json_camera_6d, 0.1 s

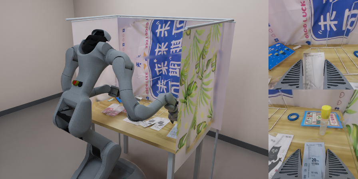R 345 266 1835, 30 53 79, 88 16 -45, 83. L 13 87 2110, 51 22 83, 81 21 -55, 71. Camera 915, 0 -94 -34
{"right": {"position": [0.345, 0.266, 1.835], "rotation": [0.365, -0.832, 0.417, 0.880, 0.163, -0.446], "gripper": 0.083}, "left": {"position": [0.013, 0.087, 2.110], "rotation": [0.298, -0.952, 0.074, 0.807, 0.210, -0.552], "gripper": 0.071}}

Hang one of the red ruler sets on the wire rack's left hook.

{"right": {"position": [0.345, 0.266, 1.835], "rotation": [0.366, -0.832, 0.417, 0.880, 0.163, -0.446], "gripper": 0.082}, "left": {"position": [0.000, 0.054, 2.092], "rotation": [0.186, -0.978, -0.091, 0.808, 0.205, -0.552], "gripper": 0.067}}
